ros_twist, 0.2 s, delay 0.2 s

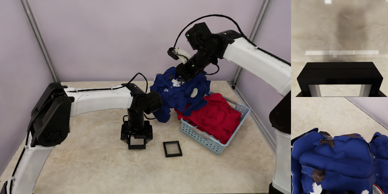R 416 -124 257, 46 38 -81, 67 -74 3, 16. L 249 48 58, 0 0 -100, 2 -100 0, 69. Camera -174 15 648, 77 0 -64, 0 -100 0

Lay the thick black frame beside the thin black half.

right_twist: {linear: {x: 0.030, y: 0.105, z: -0.067}, angular: {x: 0.07, y: 0.04, z: 0.08}}
right_gripper: {position: 0.000}
left_twist: {linear: {x: -0.005, y: 0.002, z: -0.001}, angular: {x: 0.01, y: 0.00, z: -0.01}}
left_gripper: {position: 0.058}
